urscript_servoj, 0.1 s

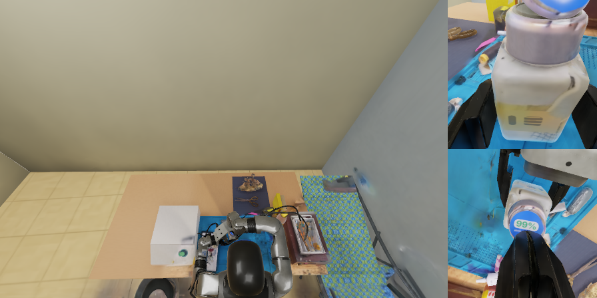R joints -110 -22 80 -3 25 60 70, 240 33 136, -1 0 -100, 86 51 -1, 0. L joints -10 19 0 3 -7 -3 -65, 245 32 49, 31 -94 -17, -95 -31 0, 53. Camera -54 64 1114, 66 2 -75, 1 -100 -1
servoj([-1.9256, -0.3760, 1.4015, -0.0492, 0.4401, 1.0387, 1.2290]) # right
rq_move(255) # right
servoj([-0.1724, 0.3349, -0.0077, 0.0576, -0.1223, -0.0466, -1.1353]) # left
rq_move(91) # left

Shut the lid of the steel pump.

servoj([-1.8806, -0.3966, 1.4362, -0.0578, 0.4114, 0.9976, 1.1987]) # right
rq_move(212) # left
